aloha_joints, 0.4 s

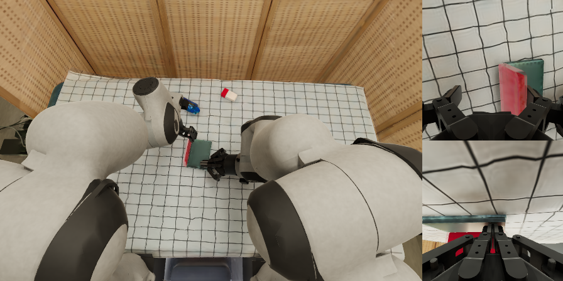R joints 32 22 -14 -147 112 125 -30, 389 6 25, 17 80 -57, -98 21 0, 1. L joints -34 15 18 -138 -30 151 -24, 476 102 67, -2 -17 -99, -20 -96 17, 85. Camera 140 -12 874, 38 0 -93, 3 -100 1
[-0.599, 0.265, 0.309, -2.402, -0.516, 2.628, -0.424, 1.00, 0.557, 0.385, -0.247, -2.567, 1.959, 2.186, -0.515, 0.01]

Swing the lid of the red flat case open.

[-0.576, 0.247, 0.332, -2.406, -0.492, 2.594, -0.400, 1.00, 0.557, 0.406, -0.249, -2.563, 1.961, 2.192, -0.525, 0.00]
